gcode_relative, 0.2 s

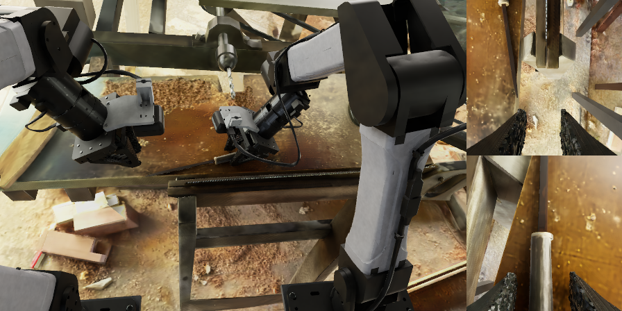R 310 -56 14, -15 61 -78, 98 22 -2, 39. L 231 120 138, 0 -42 -91, -100 -5 2, 27. Camera -86 5 585, 57 -9 -82, -8 -100 5

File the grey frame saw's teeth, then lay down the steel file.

T1 G91 G1 X0.0 Y0.5 Z0.5 A0.3 B0.0 C-0.2 S0.0
T2 G91 G1 X0.0 Y0.0 Z0.0 A0.0 B0.0 C0.0 S26.4
